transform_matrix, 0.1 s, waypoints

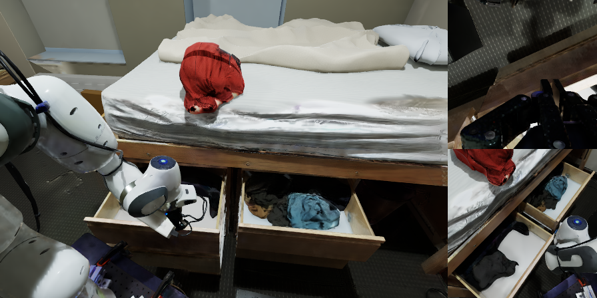R 319 -63 -357, -6 4 -100, 4 100 4, 8. Camera 21 -434 403, 68 36 -64, 47 -88 0
matrix: -0.997 0.042 -0.065 0.319 0.039 0.998 0.042 -0.063 0.066 0.040 -0.997 -0.357; gripper: 0.008

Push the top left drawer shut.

matrix: -0.998 0.054 -0.027 0.323 0.054 0.998 0.014 -0.079 0.028 0.012 -1.000 -0.419; gripper: 0.001
